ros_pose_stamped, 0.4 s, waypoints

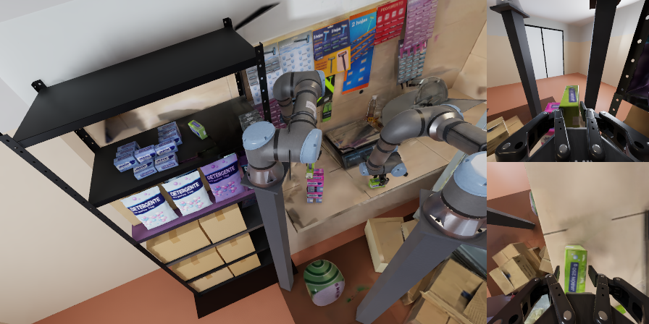R 595 -170 55, 0 0 -100, 84 54 0, 64. L 407 225 312, -93 -24 -27, -25 97 0, 37. Camera -548 -9 1428, 56 41 -72, 42 -89 -19
right_pose: {position: {x: 0.5951, y: -0.1698, z: 0.0548}, orientation: {x: -0.482, y: -0.876, z: -0.002, w: 0.001}}
right_gripper: {position: 0.0636}
left_pose: {position: {x: 0.4070, y: 0.2246, z: 0.3118}, orientation: {x: 0.103, y: -0.789, z: 0.076, w: 0.601}}
left_gripper: {position: 0.0374}

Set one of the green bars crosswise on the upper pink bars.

right_pose: {position: {x: 0.5963, y: -0.1701, z: 0.0494}, orientation: {x: -0.483, y: -0.876, z: -0.002, w: 0.001}}
right_gripper: {position: 0.0237}
left_pose: {position: {x: 0.4060, y: 0.2241, z: 0.3072}, orientation: {x: 0.103, y: -0.787, z: 0.077, w: 0.603}}
left_gripper: {position: 0.0524}
